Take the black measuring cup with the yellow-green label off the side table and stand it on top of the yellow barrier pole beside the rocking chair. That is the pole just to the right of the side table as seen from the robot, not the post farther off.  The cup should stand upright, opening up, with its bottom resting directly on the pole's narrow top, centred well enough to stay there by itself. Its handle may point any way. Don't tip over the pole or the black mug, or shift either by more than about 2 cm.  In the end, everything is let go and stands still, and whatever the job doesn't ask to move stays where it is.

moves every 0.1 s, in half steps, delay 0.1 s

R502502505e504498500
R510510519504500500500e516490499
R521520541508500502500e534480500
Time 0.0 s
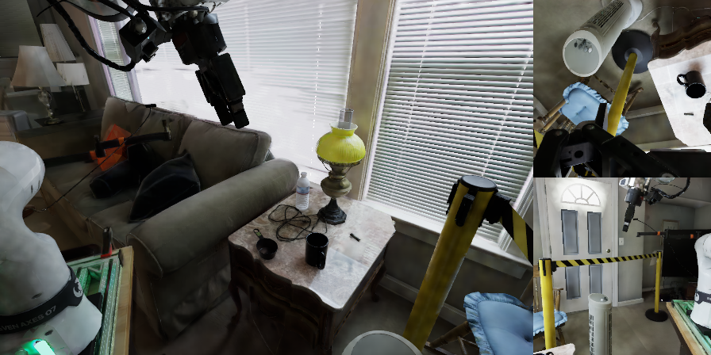C527 R484536361534594495460519590088e351480319

R537534571514500503500e559468499
R550552603522500505500e587456503
R561570629528502508500e614448510
R567586648530506511500e637444523
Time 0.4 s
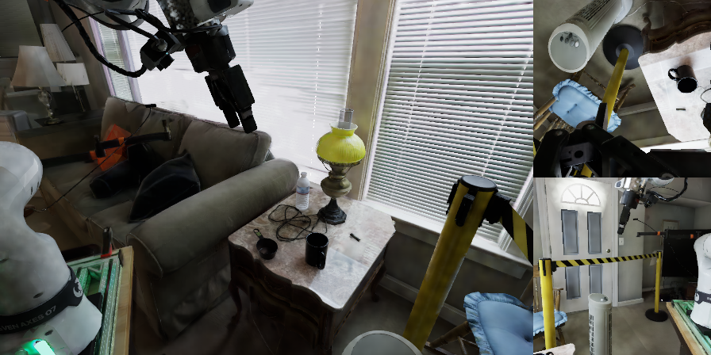C527 R489542372533594502459512590088e359476320

R568602662531510514500e657446537
R568618676532514517500e671452556
R563634685532518517500e683462578
R557654688527522517500e688476602
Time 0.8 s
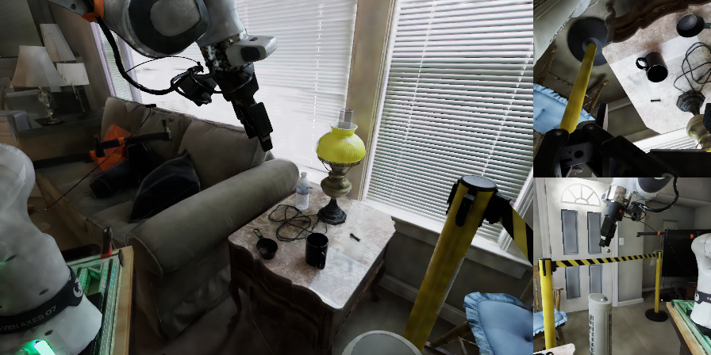C527 R495556392528595514462498592088e375471324

R550674684523526517500e687494626
R538692676519530515500e679516649
R530706663517534511500e665538668
R520718646511536508500e646560681
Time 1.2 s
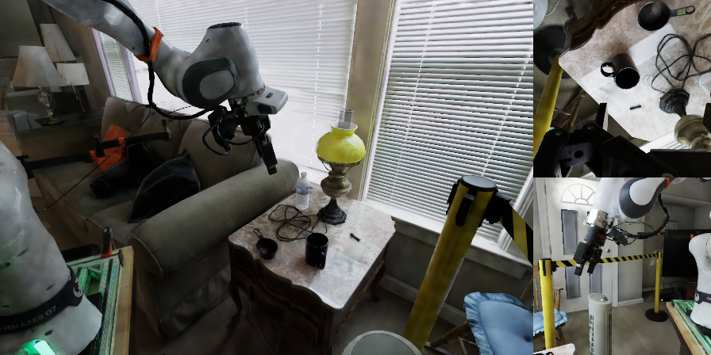C527 R498585420523595523476483595088e401470342

R508726626510536503500e624582690
R502726603505536496500e595602697
R500720577501536489500e569618695
R499710554499532484500e543632688
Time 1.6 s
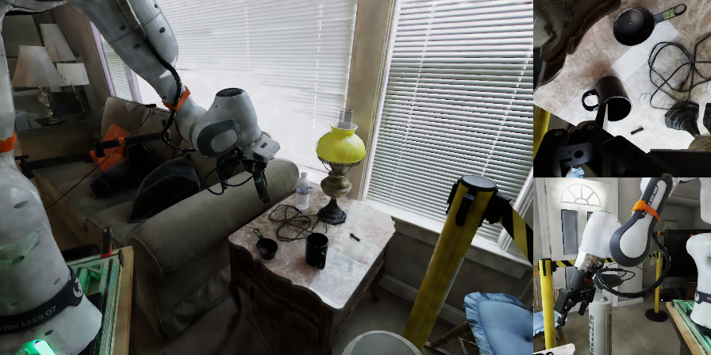C527 R494618435525595521492480598088e416481367

R500694534500530479500e520640676
R502676517498524474500e501646661
R503656506497520471500e484646643
R506634497498514470500e474642622
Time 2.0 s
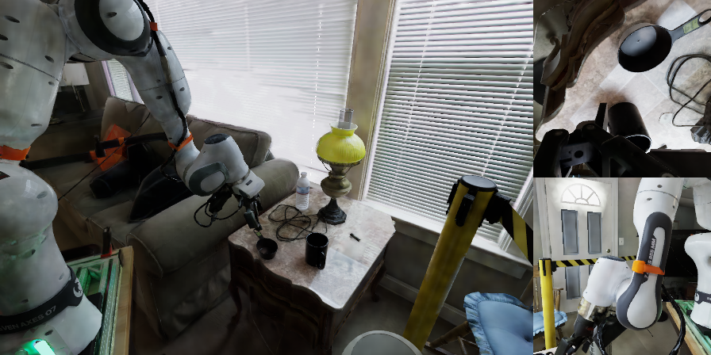C527 R491643437534593517503481598088e419496388

R512610490501510469500e465632601
R512586490502506471500e463618582
R513566493502502474500e466602564
R513546500502500479500e471582546
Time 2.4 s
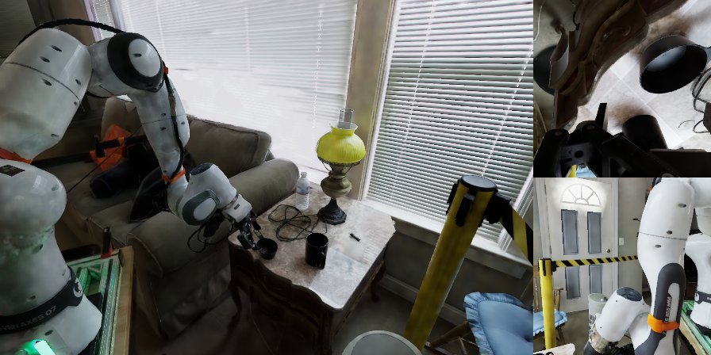C527 R489660433546588513506482598088e416514402

R515526506504502484500e480558530
R517510507504502488500e486536518
R517500511505502491500
R515494510504502493500
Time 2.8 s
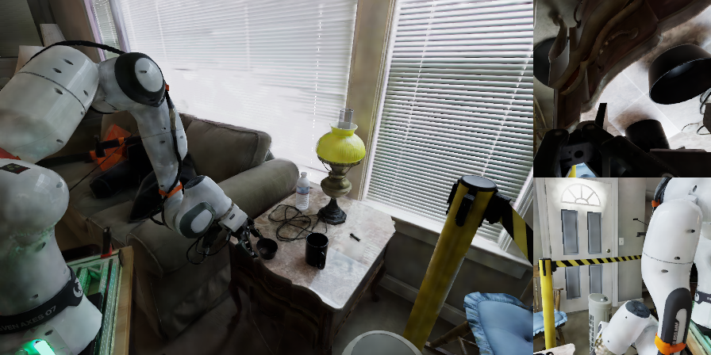C527 R489666433551585513504482598088e413522407

R513492509503502495500
R511494508
R510494507
R506496505
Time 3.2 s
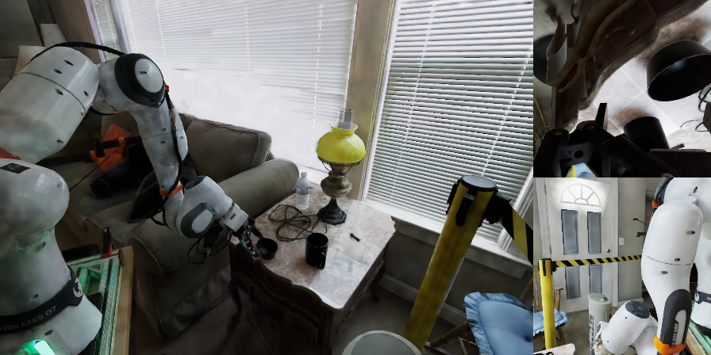C527 R490665433552584514504481598088e412523407

R504498505
R502500501
hold
hold
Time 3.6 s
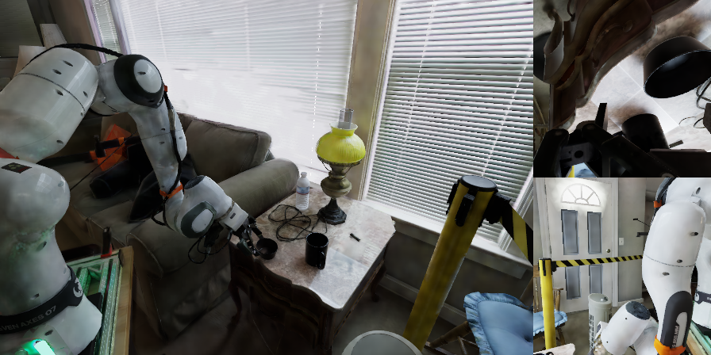C527 R490665434553583514505481598088e411523408

hold
hold
hold
hold
R517522507502500501472
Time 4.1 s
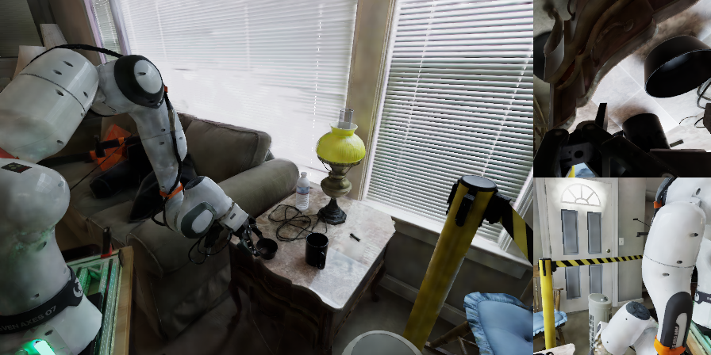C527 R491665434554583514505481598088e412524408

R531540514502500501472
R534544513502500501474
R534556513499500502460
R527558512501500503465
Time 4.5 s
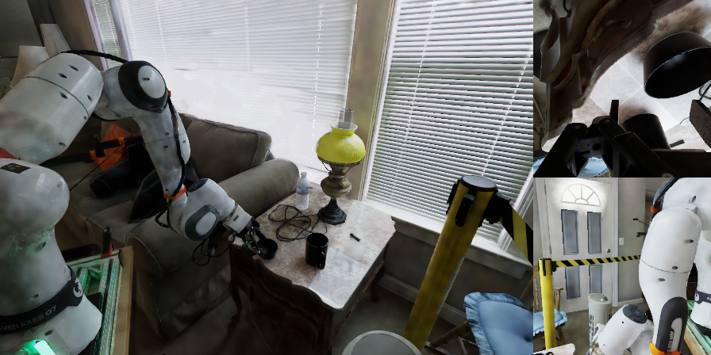C527 R495669435555583514505480598059e413528409

R522556514500498504474
R516552513500498504483
R512544511500498504492
R508538511499498506500
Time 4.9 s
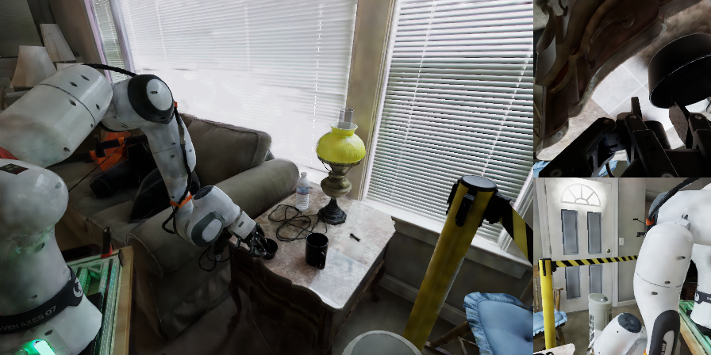C527 R498674435555582514505480598033e415534410

R506534510501498507500
R504532509501498507500
R503530508501500507500e512518499
R502528505499500506500e507516499
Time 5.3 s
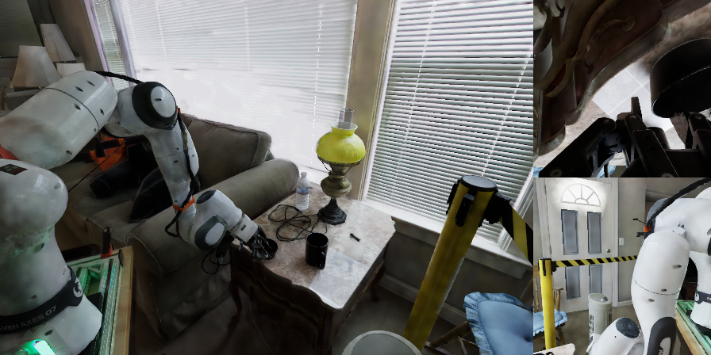C527 R499677436555582514505480598033e417538410

R502526505499498506500
R501520503497498505500
R501516503497498505500
R500512500497498505500
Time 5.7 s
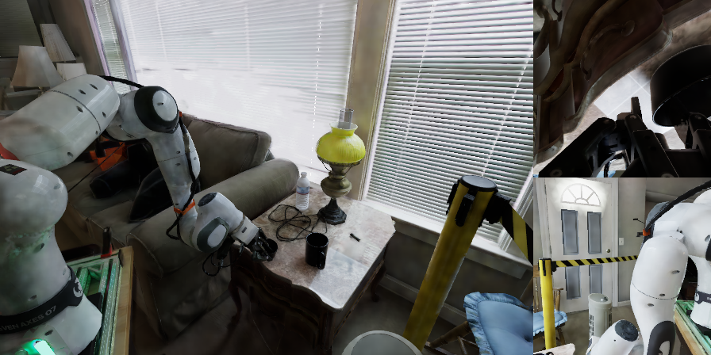C527 R499680437555582515505479598033e417540410

R500510500497498505500
R500508500497498505500
R500508500497498505500
R501508498
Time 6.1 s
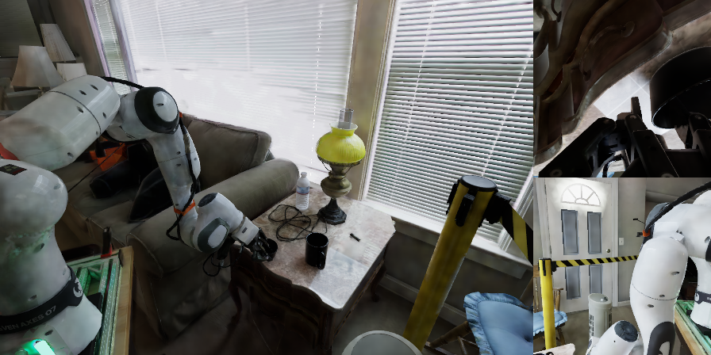C527 R499680437555582515504479598033e417540410

R501506498
hold
R497500501499500502467
R497498501500500500467
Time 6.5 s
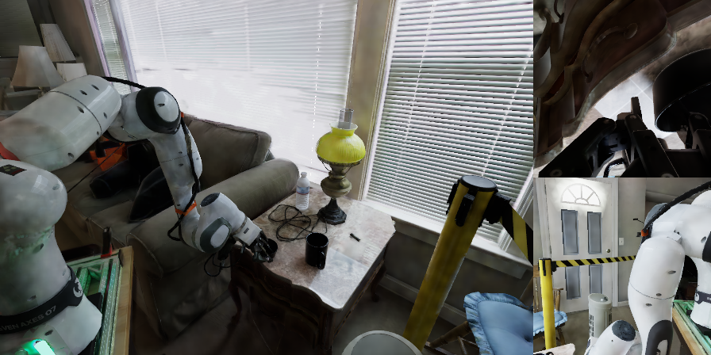C527 R500681437553583514504481598031e418540410

R496498503500500500469
R497498501500500500479
R497498501500500500488
R496498500500500500494
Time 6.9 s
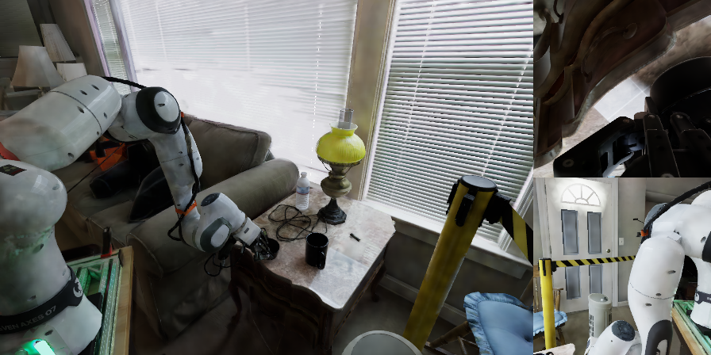C527 R500681437553583514504481598007e418540410

R496498500500500500494
R496498500500500500494
R496498500
hold
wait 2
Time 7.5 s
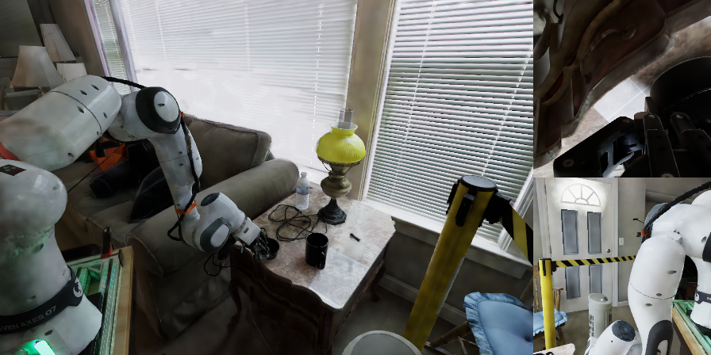C527 R499681437553583514504480598007e418540410

hold
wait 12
R504470500
R508442497
R518400491
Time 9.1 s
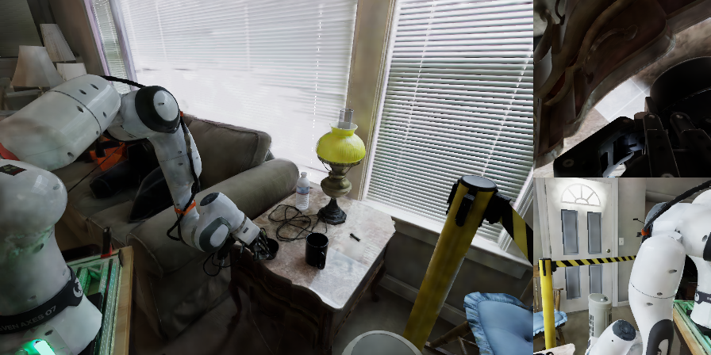C527 R499680437553583514505480598007e418537409

R527366483
R540348471497500501494
R545344462
R555352452495498504494
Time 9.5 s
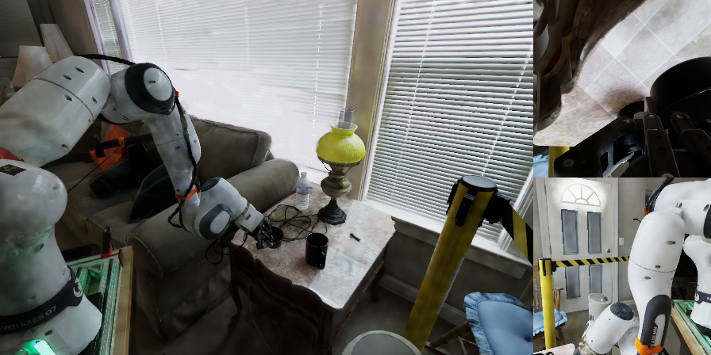C527 R504663436556582515506479597007e418526406

R563362445496498507494
R572372436497498505494
R579376435497498505494
R581378436
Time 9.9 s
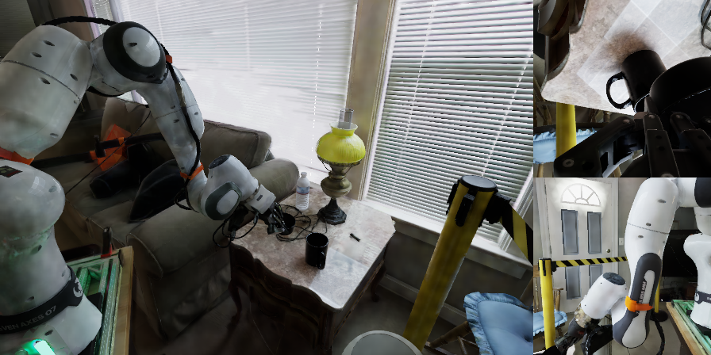C527 R516641427555582513509479597007e421507395

R581378441496498503494
R582376444
R583376445496498503494
R583376445
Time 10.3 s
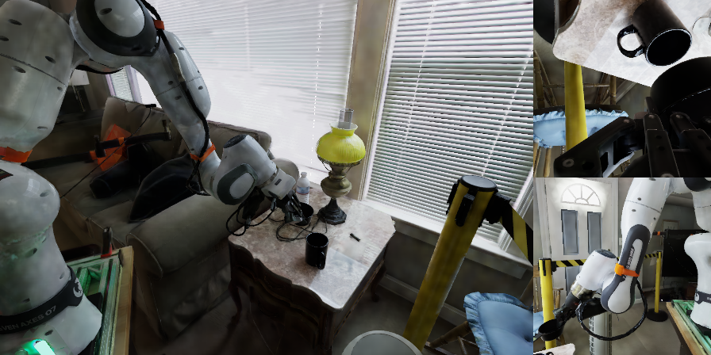C527 R528624418555583512511479597007e424495384

R588376445
R592374445497496501494
R598372448
R600372447496498500494
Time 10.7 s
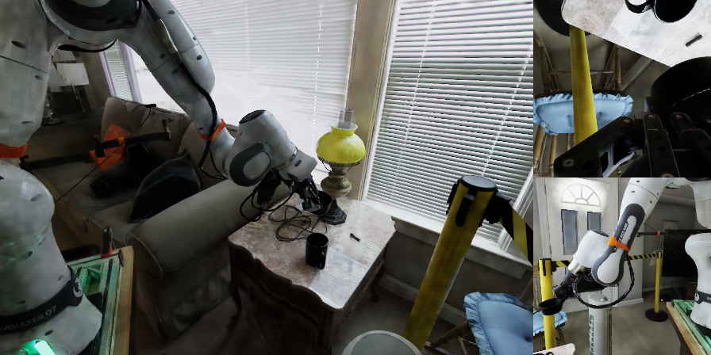C527 R539607409554583512513479597007e425486372

R602372448
R604372449495498497494
R605372447
R606374445495498497494
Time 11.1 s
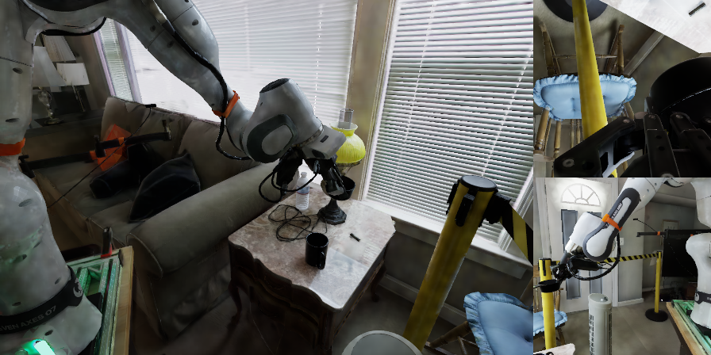C527 R552590401554583511514478597007e425481363

R609376444494498499494
R614382442
R619388441495500497494
R615410445
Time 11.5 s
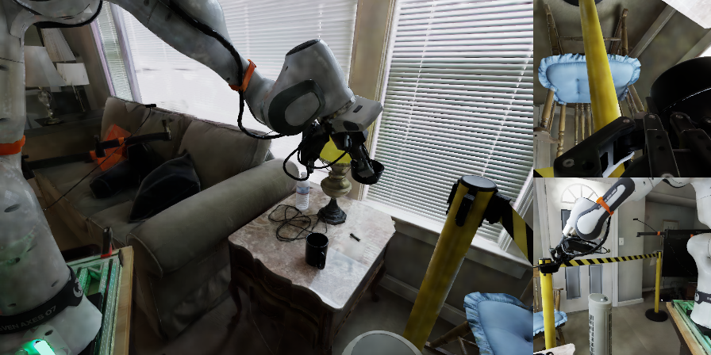C527 R563575393554584510515479597007e426480357

R609430451
R606446457
R589468472
R594478472496498500494
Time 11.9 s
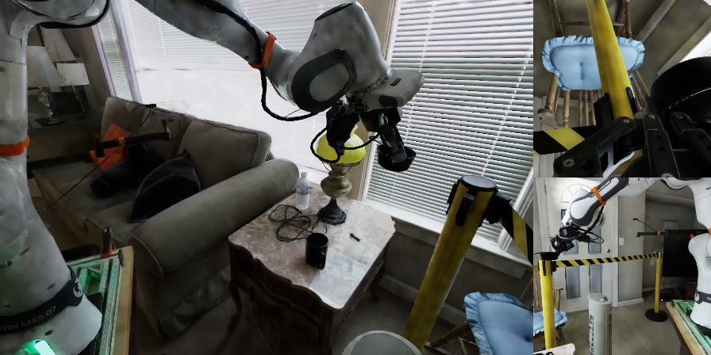C527 R576562384554583510516478596007e430481354

R598482468496500500494
R609478460
R595482466
R600488465495498497494
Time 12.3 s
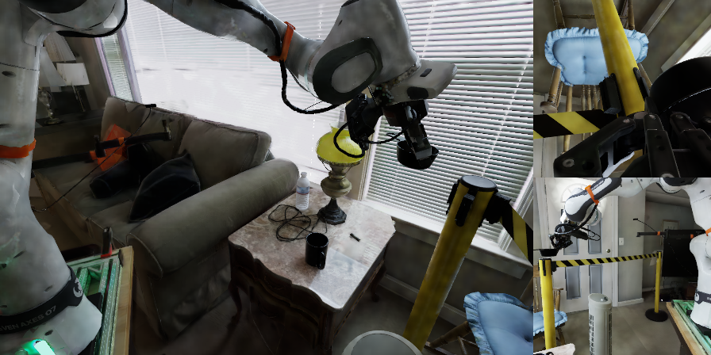C527 R585559378554584509518479596007e435484354

R604492462495498497494
R607492459495498497494
R597496465
R591498469497496496494
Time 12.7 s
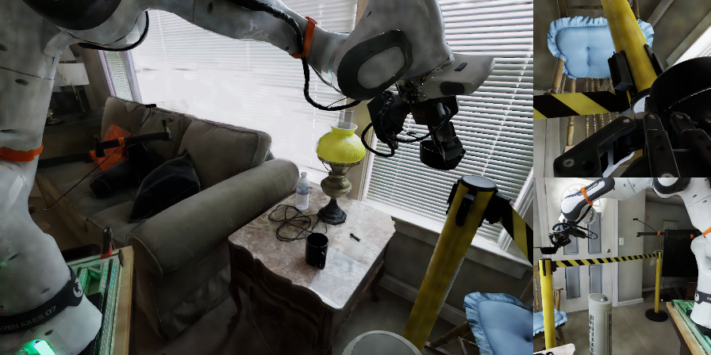C527 R594557372554584508518479596007e442489354

R583500476497496496494
R577502477
R570502478
R564502482
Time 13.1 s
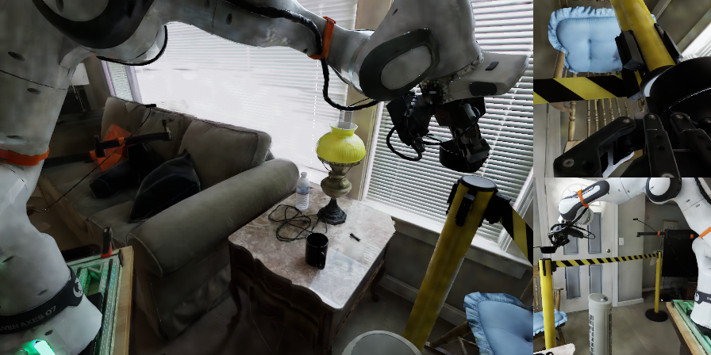C527 R601557369554584508518479596007e448494353

R558502485
R551502489
R549502489
R547502488
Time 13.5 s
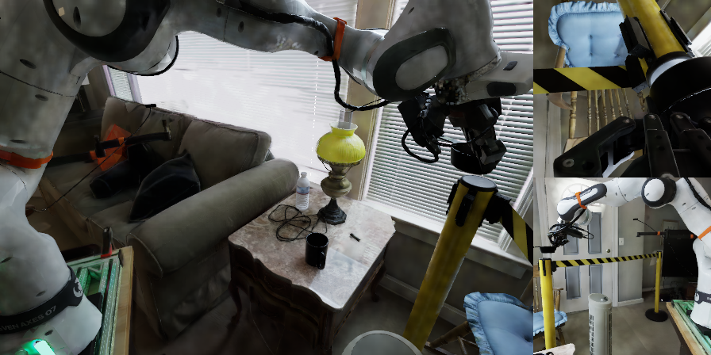C527 R605556367555583508518479596007e451497353

R545502488
R540504489
R534504491
R530506495
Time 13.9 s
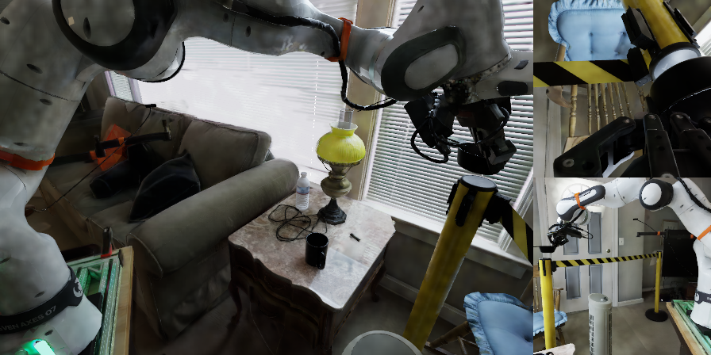C527 R607556366555583508518479596007e453500352

R526506498
R525500500
R521492502
R516484504
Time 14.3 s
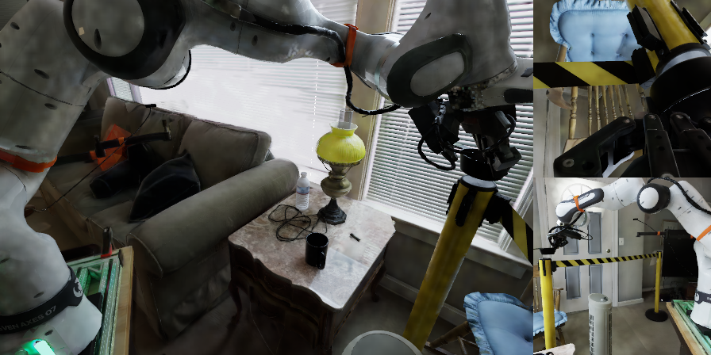C527 R610559364554584507517480597007e455502352

R508482506
R503484504
R497492501
R496498498
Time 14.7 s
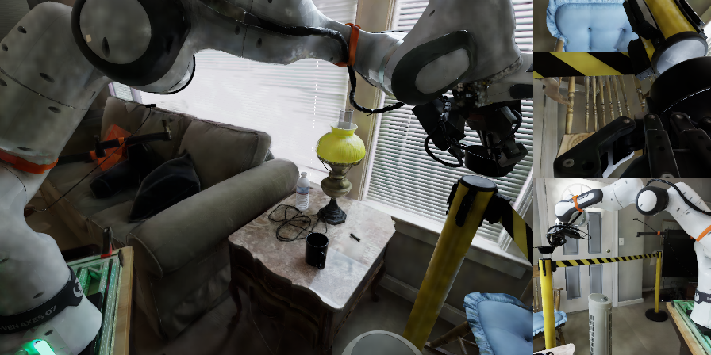C527 R611556365555583508516480597007e456504352

R495502497
R495504497
R494504499
R494504499
R494504499
R494502499
R496502500
R496500500
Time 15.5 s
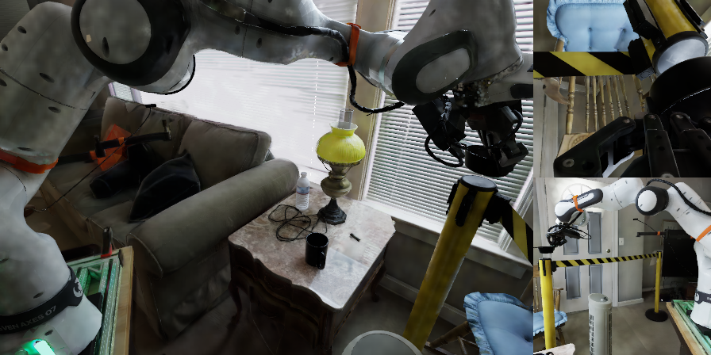C527 R611557365555583508516480597007e456504352

R497498501
R497496501
R497496501
R497496501
R503508504
R506518505
